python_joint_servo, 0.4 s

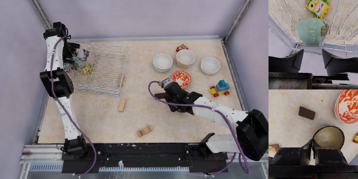R joints 40 73 40 -27 15 7, 235 -160 62, 52 12 -85, 45 -88 14, 5. L joints 11 138 142 -78 0 113, 524 441 131, 25 5 -97, -95 22 -23, 70. Camera -162 16 957, 48 3 -88, 0 -100 -3
right.servo_j([0.699, 1.281, 0.702, -0.470, 0.260, 0.116])
right.gripper.move(0.005)
left.servo_j([0.193, 2.414, 2.474, -1.361, 0.001, 1.975])
left.gripper.move(0.070)

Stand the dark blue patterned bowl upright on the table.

right.servo_j([0.699, 1.282, 0.702, -0.469, 0.260, 0.116])
right.gripper.move(0.000)
left.servo_j([0.193, 2.396, 2.448, -1.350, 0.005, 1.973])
left.gripper.move(0.069)
